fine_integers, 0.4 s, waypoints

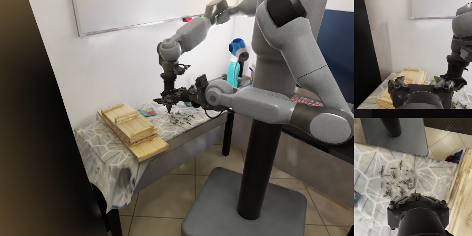R 450 63 58, 1 3 -100, 19 98 4, 1. L 410 200 211, 94 -18 -29, -17 -98 3, 89. Camera -87 1044 682, 39 -77 -51, -89 -45 0
44953,6337,5835,2948,31213,558,99,40950,19996,21079,24155,-1857,17920,8940

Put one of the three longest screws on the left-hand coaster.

56737,5775,5874,6988,30124,3422,0,40950,19996,21079,24155,-1857,17920,8940
